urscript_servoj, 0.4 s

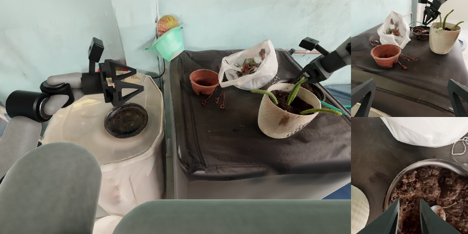R joints -73 51 -70 -53 48 22 -55, 597 -382 113, 37 37 -85, 67 -74 -3, 25. L joints 13 45 32 -135 46 31 -67, 480 174 195, 36 -92 -14, -93 -37 0, 89. Torso joints 709. Base. Camera 62 59 472, 70 1 -72, 0 -100 -1
servoj([-1.2702, 0.8942, -1.2208, -0.9228, 0.8403, 0.3884, -0.9670]) # right
rq_move(185) # right
servoj([0.2306, 0.7775, 0.5631, -2.3641, 0.8030, 0.5483, -1.1677]) # left
rq_move(2) # left
set_torso([0.709])
set_base([0.000, 0.000, 0.0000])

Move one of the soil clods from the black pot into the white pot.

servoj([-1.2626, 0.8543, -1.2262, -0.9008, 0.8218, 0.4251, -0.9313]) # right
rq_move(182) # right
rq_move(3) # left
